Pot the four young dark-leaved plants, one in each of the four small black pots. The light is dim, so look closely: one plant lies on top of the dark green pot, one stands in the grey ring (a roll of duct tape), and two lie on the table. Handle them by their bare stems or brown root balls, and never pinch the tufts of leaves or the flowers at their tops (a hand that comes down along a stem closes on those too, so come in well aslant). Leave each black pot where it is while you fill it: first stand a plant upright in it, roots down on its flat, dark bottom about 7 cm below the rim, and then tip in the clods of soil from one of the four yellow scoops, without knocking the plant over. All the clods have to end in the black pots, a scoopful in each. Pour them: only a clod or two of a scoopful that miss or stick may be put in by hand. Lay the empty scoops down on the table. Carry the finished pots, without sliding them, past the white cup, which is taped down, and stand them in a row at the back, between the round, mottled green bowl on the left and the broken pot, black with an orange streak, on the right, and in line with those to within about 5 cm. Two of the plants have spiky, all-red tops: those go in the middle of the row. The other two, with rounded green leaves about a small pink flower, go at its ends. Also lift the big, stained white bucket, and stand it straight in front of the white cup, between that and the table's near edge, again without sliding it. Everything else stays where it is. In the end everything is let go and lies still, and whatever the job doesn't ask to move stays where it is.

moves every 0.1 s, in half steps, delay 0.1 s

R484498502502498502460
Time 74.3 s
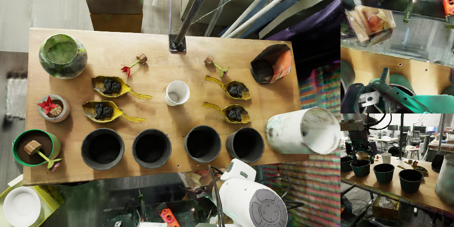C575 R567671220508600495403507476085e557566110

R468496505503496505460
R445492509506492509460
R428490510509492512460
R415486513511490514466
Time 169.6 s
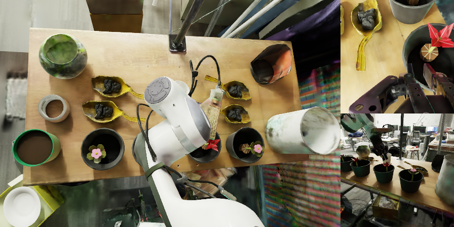C575 R566678271555582486476500403019e547568175

R538504584514498552500
R545510582514496552500
R548516577515496548500
R539518563512496534500
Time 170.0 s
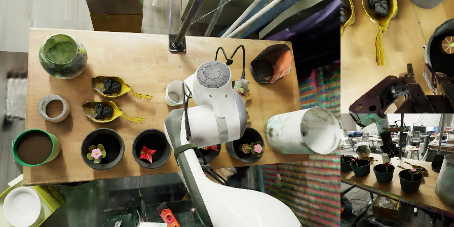C575 R572678281530595491476499403019e551568177

R535520556510496526500
R526520550510496524500
R523520546509496523500
R524516544509498521500
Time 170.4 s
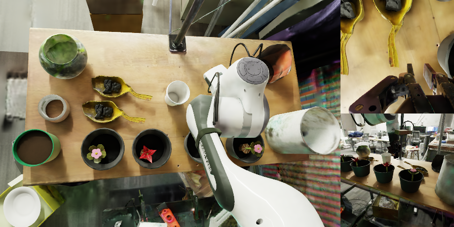C575 R577680288515599495476499403019e555570180

R521512536507498515500
R518512533507498511500
R513512530507496511500
R513512528507496511500
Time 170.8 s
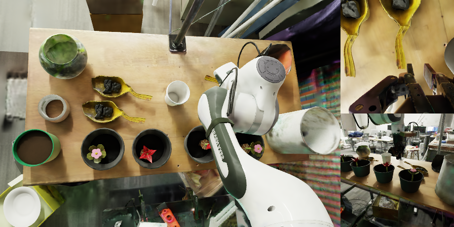C575 R580681291507600496475498403019e556571183

R514512527507498511500
R516510527507498511500
R514510526506498509500
R509508523505498505500
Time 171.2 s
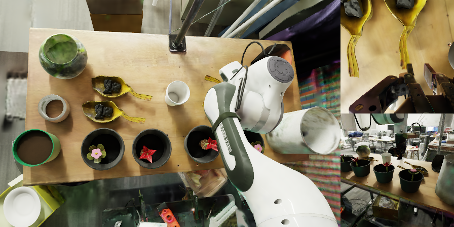C575 R582682293501600498475498403019e558572185

R504508518
R499506515
R499506513
R501504512
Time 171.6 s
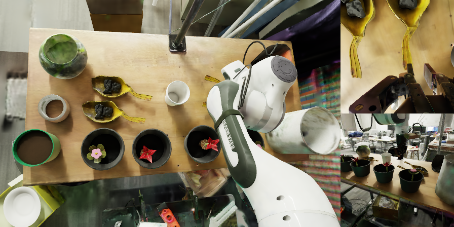C575 R583682294500600498476498403019e558573185

R503504512
R504504507
R503504505
hold
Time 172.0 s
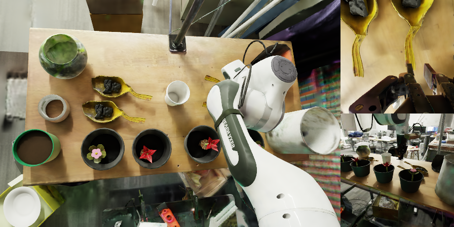C575 R583683295500600499476499403019e559573186

hold
hold
hold
hold
R500512498500500500531
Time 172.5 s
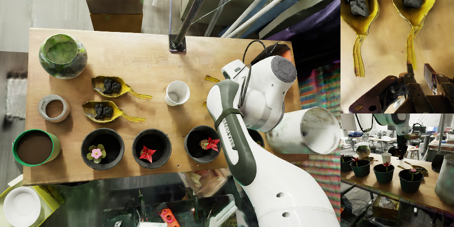C575 R583683295500600500476500403019e559574186

R500524498500500500531
R498548498500500500527
R498568498500500500518
R499576496500500500509
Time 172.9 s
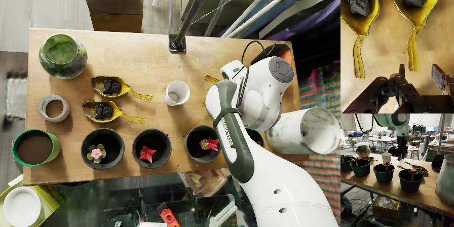C575 R583686296500600500476500403045e559575188

R499574494
R500556492
R498542492
R498532492
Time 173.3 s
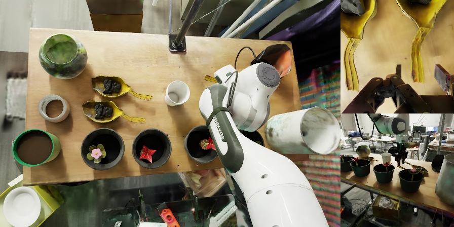C575 R583696296500600500476500403050e559578192

R498526490
R498522490
R498520490
R498520490
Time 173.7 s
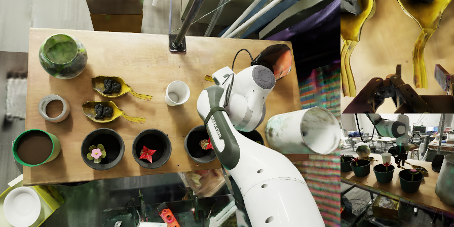C575 R583700297500600500476500403050e559579194

R498522490
R497522488
R497516488
R497510488
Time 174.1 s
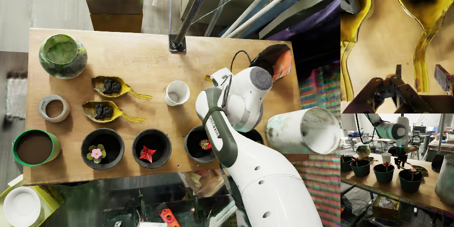C575 R583703297500600500476500403050e559580195

R498504490
R498502490
R498500490
R498498492
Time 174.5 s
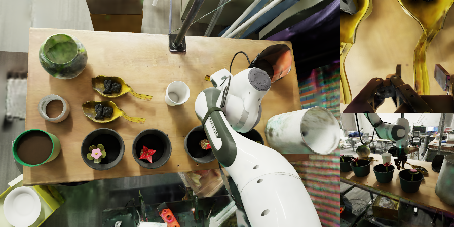C575 R583704296500600500476500403050e559580195

R498496492
R499494494
R499494496
R499494496
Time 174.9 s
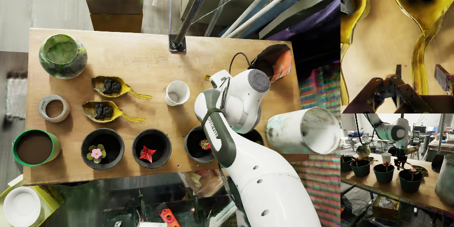C575 R583705296500600500476500403050e559580195

R500496498
hold
hold
hold
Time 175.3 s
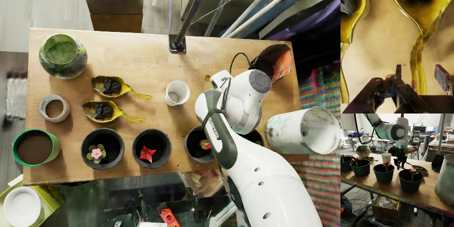C575 R583704295500600500476500403050e559580194

hold
R500500500500500500460
R500500502500500500460
R500500502500500500460
R500500502500500500464
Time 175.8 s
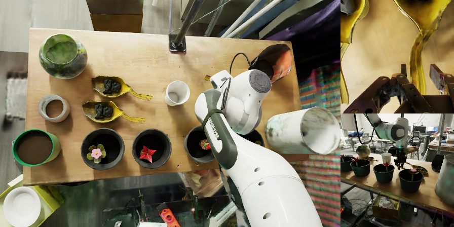C575 R583704295500600500476500403032e559580194

R500500502500500500473
R500500502500500500473
R500500502500500500473
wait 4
R500484502
R500468502
R496440501
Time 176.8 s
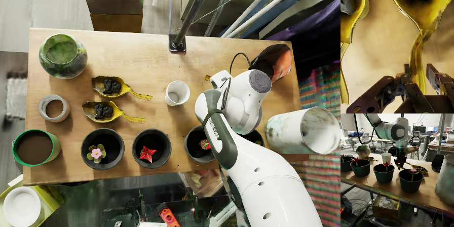C575 R583704295500600500476500403027e559579194

R492416500
R477404499
R463402498496504499490
R451408499496506499490
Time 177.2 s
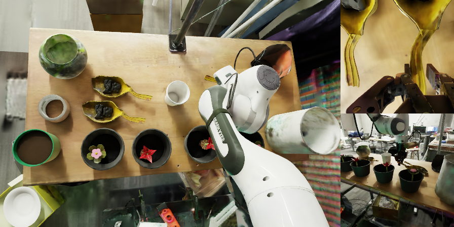C575 R581694297498600502477502403027e559576190

R443414501495508497490
R441420501495510495490
R441424501495510495490
R438428500495512495490
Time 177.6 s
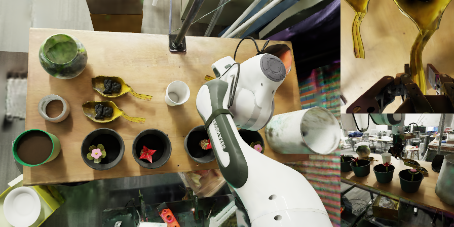C575 R572681298497600503475502403027e557573185

R436432500495514495490
R430440500495516495490
R426448498495516495490
R419466496493518495490
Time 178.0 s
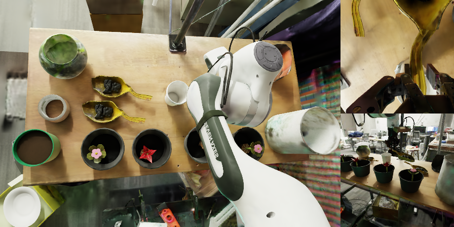C575 R561671299496600503470502405027e555571182

R416480492492518494490
R416492491492520494490
R415496489494522493490
R416498484494522493490
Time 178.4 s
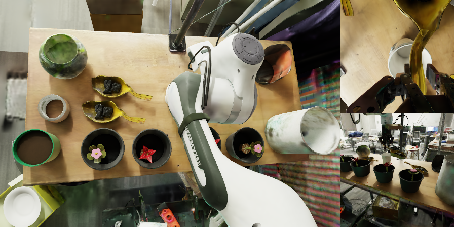C575 R546668299495600502463500407027e552570181

R418498482494522491490
R419496477494522491490
R418496474494522491490
R448496477496518491490
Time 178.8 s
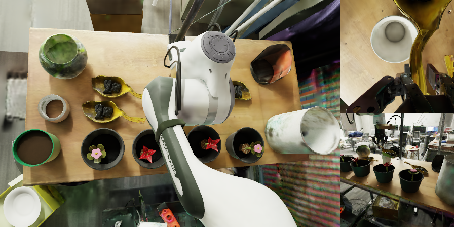C575 R531668297495600501455499411027e548570181

R454496478496516491490
R462496476496516491490
R464496475496516491490
R474496477496512493490
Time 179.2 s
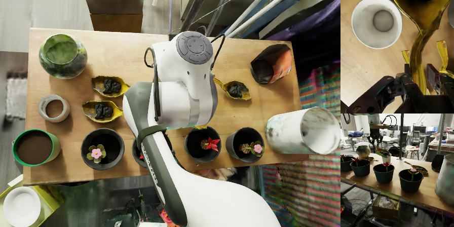C575 R522668295496600501449499414027e546570181

R479496478496512493490
R485498479498512492490
R487498478498510490490
R489498478498510490490
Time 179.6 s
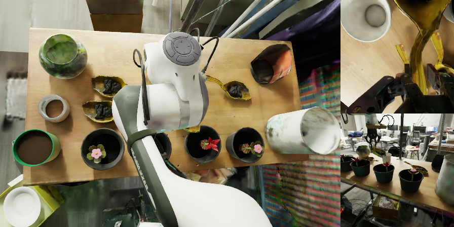C575 R516668294496600501446499416027e545570180

R489498480498508492490
R491498479496508493490
R492498481496508493490
R492500481496508493490
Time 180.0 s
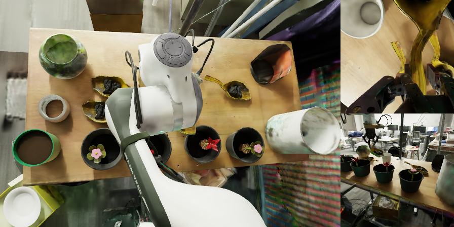C575 R513668293497600501444499417027e544570180

R498500482498508492490
R502500483498506492490
R507500484498506492490
R509498486498506492490
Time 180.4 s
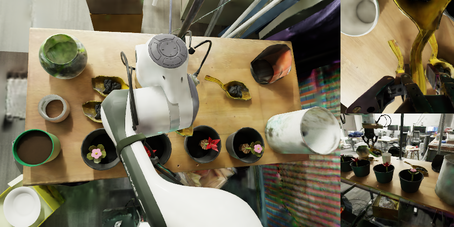C575 R511668292496600501443499418027e544570180

R509498488498504492490
R509498488498504492490
R508498488498504492490
R506498490497502495490
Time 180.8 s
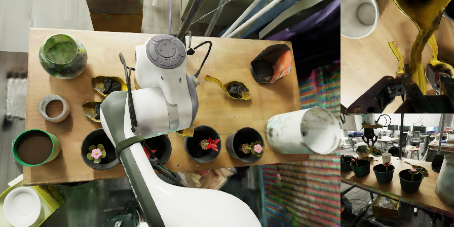C575 R512668292498600501442500419027e544570179

R505500495
R506500499
R505500503
R503500503
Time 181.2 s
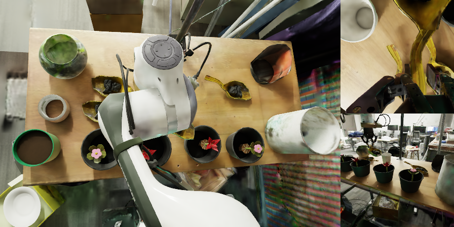C575 R512668290500600500441500419027e543570179

hold
hold
hold
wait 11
R513508495504500507490
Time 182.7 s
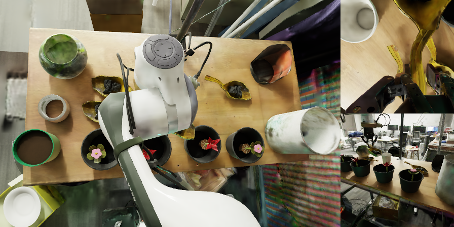C575 R512667290500600500441500419027e544570179

R526512490507500513490
R544512478514502526490
R560506466521502538490
R558478458524502544490
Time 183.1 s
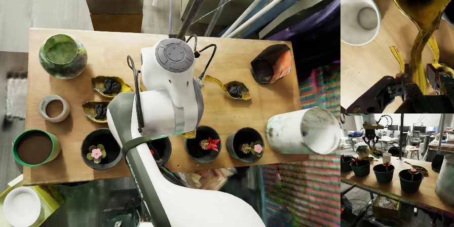C575 R516669291494600502442498419027e545569177

R553452453527502547490
R537442455526502541490
R525444457525502535490
R520454463521504530490
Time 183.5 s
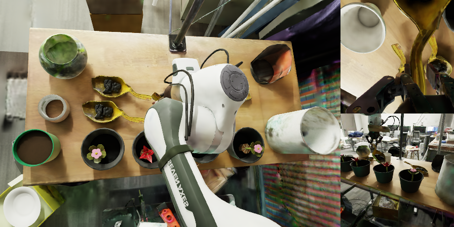C575 R523664289473596511443493418027e551565168

R519462467518504527490
R524468470518504525490
R529468473518504527490
R533468472518504527490
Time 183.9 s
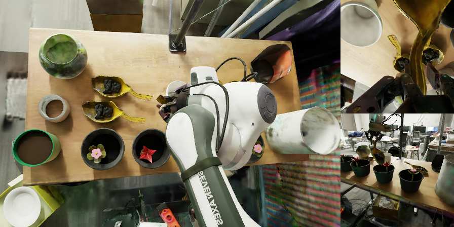C575 R525658286459590518444491418027e554562160

R536466471518504527490
R536464469518506527490
R535464465517504529490
R538462461517504531490
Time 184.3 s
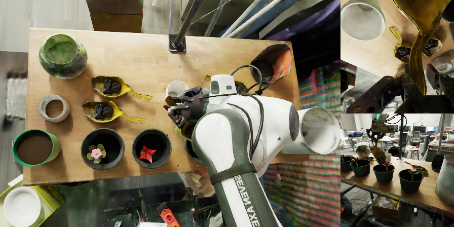C575 R530653285448582525445490417027e557561155

R543462455518504533490
R549462454518504535490
R549464452519502537490
R545470455518502535490
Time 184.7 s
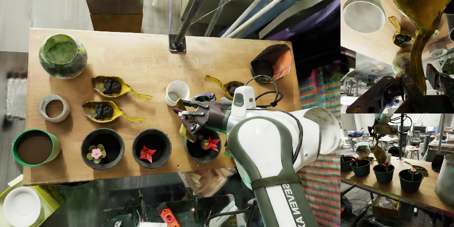C575 R536647281436570532446488417027e560560150

R540476460517504529490
R531482464514504524490
R520488469510504518490
R514490472508504517490
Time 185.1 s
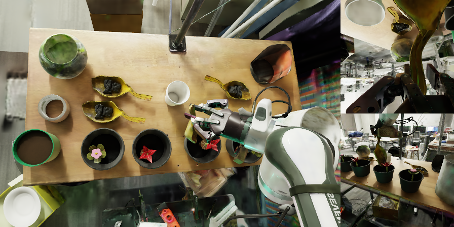C575 R543643278427558536448488416027e562560147

R513492475506504515490
R515494476506504515490
R517494476507504513490
R519494477507504513490
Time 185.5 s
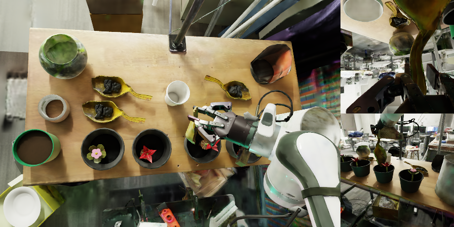C575 R544642276424552538449487415027e563560146

R514496478505504511490
R508498482502504510490
R504500483501504506490
R501502485501504504490
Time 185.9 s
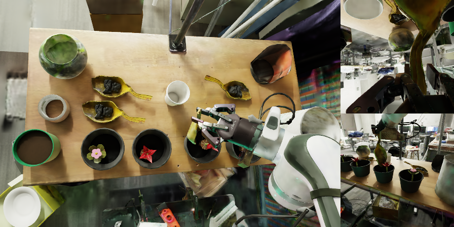C575 R546641275422549539450487415027e564560146

R501502485501504504490
R501502485501504504490
R501502487501504504490
R502500489
R501498494
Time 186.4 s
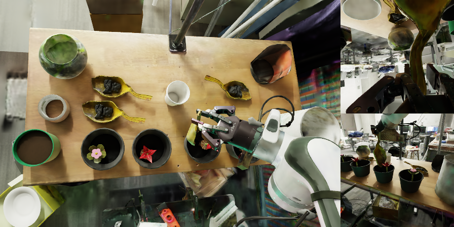C575 R546641274421547539449486415027e564560145

hold
hold
R499502504
R499504506
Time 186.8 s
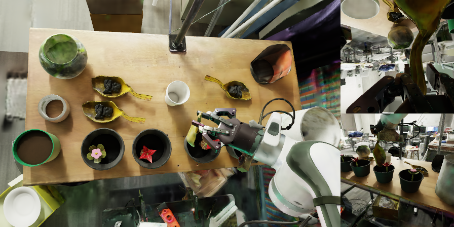C575 R546641273421546540449486415027e564560143

R501504506
R503504505
R503506505
R503504505
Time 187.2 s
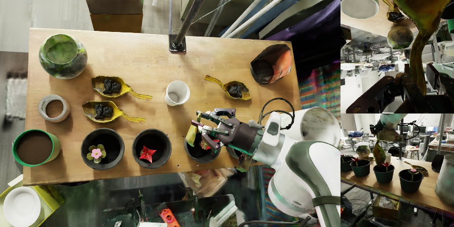C575 R546641273421546540449486415027e564560143

R501504506
R501504504
R501504504
R501502504
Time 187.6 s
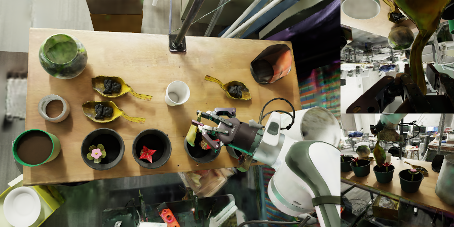C575 R546641273421547540448486415027e564560143

hold
hold
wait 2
R492486508
R484474512
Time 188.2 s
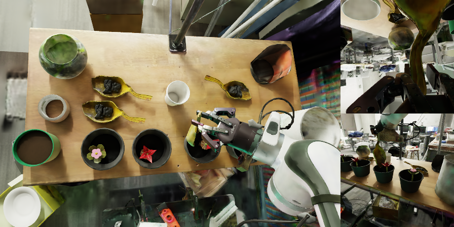C575 R546641273421547540448486415027e564560143

R477464532498498492490
R472458549494498485490
R479470570492494473490
R491488584488490464490
